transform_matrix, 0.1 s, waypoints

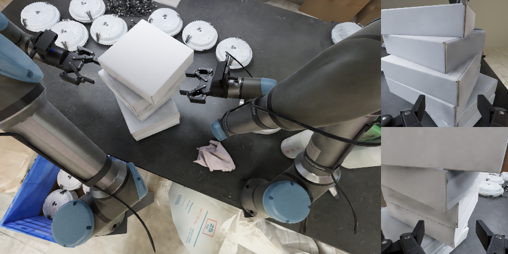R 444 -29 184, 33 90 -27, 94 -34 0, 79. L 503 292 190, -34 -90 -26, -94 35 0, 78. Camera 72 2 765, 31 -7 -95, -9 -100 4
right matrix: 0.092 0.939 0.332 0.444 0.249 -0.345 0.905 -0.029 0.964 0.000 -0.266 0.184; gripper: 0.079
left matrix: -0.091 -0.937 -0.338 0.503 -0.242 0.350 -0.905 0.292 0.966 0.000 -0.259 0.190; gripper: 0.078

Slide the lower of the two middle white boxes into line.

right matrix: 0.138 0.939 0.316 0.443 0.378 -0.345 0.859 -0.036 0.915 0.001 -0.403 0.138; gripper: 0.078
left matrix: -0.092 -0.937 -0.336 0.504 -0.243 0.349 -0.905 0.297 0.966 -0.002 -0.260 0.140
